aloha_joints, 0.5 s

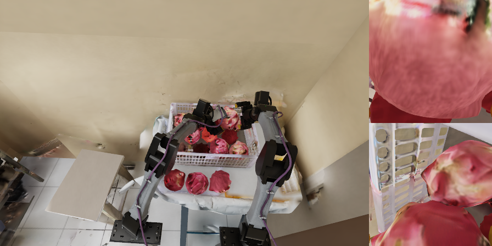R joints -7 124 113 -44 -21 71, 553 -240 160, 57 28 -77, -75 -21 -63, 92. L joints -28 137 116 -16 27 33, 532 -131 130, 42 -72 -55, -91 -37 -20, 93. Camera -93 40 885, 62 2 -78, 5 -100 2
[-0.480, 2.399, 2.020, -0.282, 0.466, 0.574, 1.00, -0.126, 2.171, 1.965, -0.764, -0.363, 1.241, 0.99]

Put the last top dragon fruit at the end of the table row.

[-0.499, 2.455, 2.110, -0.312, 0.450, 0.558, 1.00, -0.088, 2.152, 1.915, -0.722, -0.338, 1.275, 1.00]
